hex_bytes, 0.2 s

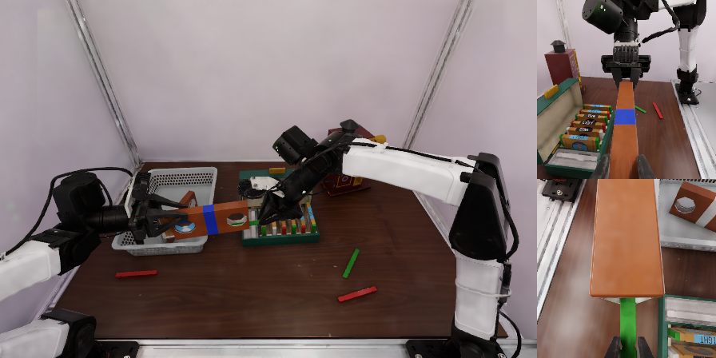R -12 462 413, -64 76 -12, -18 1 98, 11. L -188 406 380, 98 5 18, 18 0 -98, 21. Camera 659, 0 63 77, 100 0 0

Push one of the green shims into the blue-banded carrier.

8497F881E80C8257E6FFF800800800800800800FFF
